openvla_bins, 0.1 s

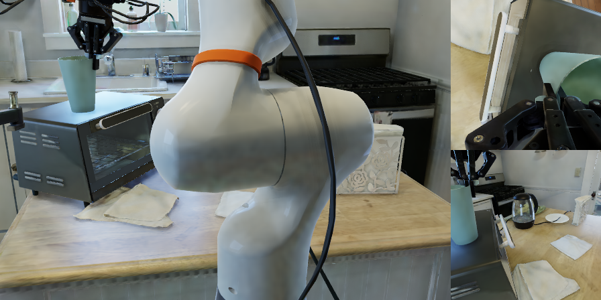R -312 -204 1094, -12 94 32, -98 -17 14, 3. Camera 468, 0 -95 -31

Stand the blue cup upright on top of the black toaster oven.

128 128 128 128 128 128 0
